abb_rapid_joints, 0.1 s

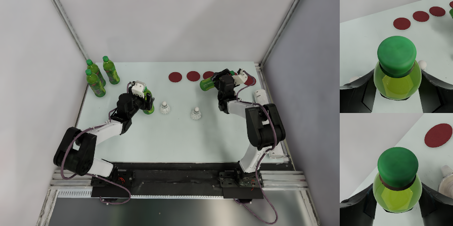R joints 12 101 53 33 25 49, 504 -242 157, 95 -23 -23, -32 -69 -65, 66. L joints -20 82 33 35 4 0, 388 150 152, 89 -40 -23, -41 -91 1, 66. Camera -178 4 939, 51 3 -86, 1 -100 -2
T_ROB_R: MoveAbsJ [12.4,101.5,53.4,33.1,25.3,48.8], vmax, fine, tool0;
T_ROB_R: g_MoveTo 65.6;
T_ROB_L: MoveAbsJ [-20.0,81.6,33.5,34.5,4.0,0.4], vmax, fine, tool0;
T_ROB_L: g_MoveTo 65.6;

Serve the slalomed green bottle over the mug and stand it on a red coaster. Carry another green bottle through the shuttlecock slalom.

T_ROB_R: MoveAbsJ [10.6,101.7,47.8,40.6,24.9,87.2], vmax, fine, tool0;
T_ROB_R: g_MoveTo 24.3;
T_ROB_L: MoveAbsJ [-24.2,73.0,28.9,31.2,6.4,1.7], vmax, fine, tool0;
T_ROB_L: g_MoveTo 24.4;
